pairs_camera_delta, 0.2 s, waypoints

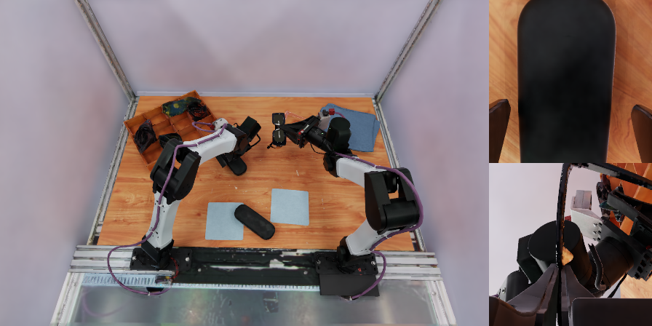R 132 -122 920, -73 -53 43, 9 56 83, 3. L -55 -32 1078, -30 -2 95, 79 -57 24, 84. Camera 957, -1 -50 -87

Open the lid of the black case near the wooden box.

R: position x=+7 y=-4 z=-29 rotation rx=+2.9 ry=-5.4 rz=+2.5 grip=-3 | L: position x=-2 y=+1 z=-2 rotation rx=-0.3 ry=-0.7 rz=+0.2 grip=-1
